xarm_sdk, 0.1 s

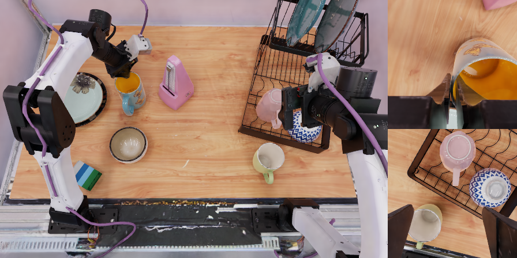R 260 -292 237, 67 16 -73, 25 -97 2, 85. L 459 195 104, 21 -44 -87, -94 -35 -4, 6. Camera -28 -12 819, 37 -2 -93, -1 -100 2
right.set_servo_cartesian([260.0, -292.5, 236.6, 178.6, -43.2, 15.7])
right.set_gripper_position(845)
left.set_servo_cartesian([459.2, 195.3, 104.0, -177.2, -29.0, -70.7])
left.set_gripper_position(56)

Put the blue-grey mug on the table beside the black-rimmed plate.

right.set_servo_cartesian([260.1, -292.4, 236.3, 178.6, -43.2, 15.7])
right.set_gripper_position(850)
left.set_servo_cartesian([459.3, 193.4, 102.0, -177.8, -29.2, -70.5])
left.set_gripper_position(0)
